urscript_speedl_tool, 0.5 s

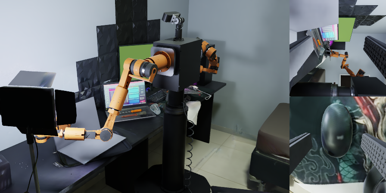R 191 836 2163, -25 97 -1, -6 0 100, 71. L -423 647 1479, 23 2 97, 0 -100 2, 72. Camera 897, 0 34 94, 100 0 0

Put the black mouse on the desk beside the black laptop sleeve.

speedl(in_tool([0.002, 0.000, 0.022, 0.01, 0.01, 0.00]), a=5) # right
rq_move(1) # right
speedl(in_tool([0.000, 0.000, 0.000, 0.00, 0.00, 0.00]), a=5) # left
rq_move(1) # left
